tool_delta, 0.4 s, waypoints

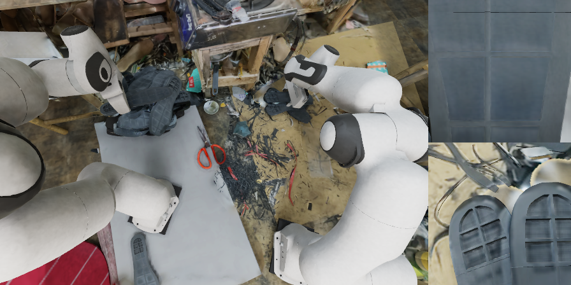R 374 819 520, -26 96 -12, -4 11 99, 77. L -353 642 384, 5 98 -17, 42 -18 -89, 61. Camera 922, 0 95 32, 100 0 0

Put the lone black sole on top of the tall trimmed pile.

R482528500501499500501 L500498500500500500517
